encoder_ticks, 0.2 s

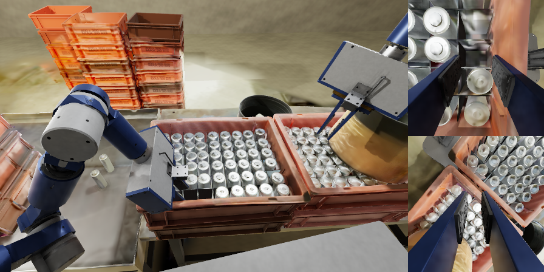R joints 21 34 7 -91 118 106 -81, 379 -356 411, -6 27 -96, 82 56 11, 16. L joints -129 -112 147 -109 -41 122 6, 358 -7 275, -4 -36 -93, -99 12 0, 38. Torso joints 548. Base. Head -12 46. Camera 118 -11 721, 69 -14 -71, -20 -98 1
2285,2437,2127,1008,3390,3249,1128,16,577,769,3719,803,1582,3436,2117,38,548,0,0,2048,1917,2568

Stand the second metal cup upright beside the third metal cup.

2285,2437,2127,1008,3390,3249,1128,15,578,773,3716,794,1579,3440,2117,38,548,0,0,2048,1917,2568
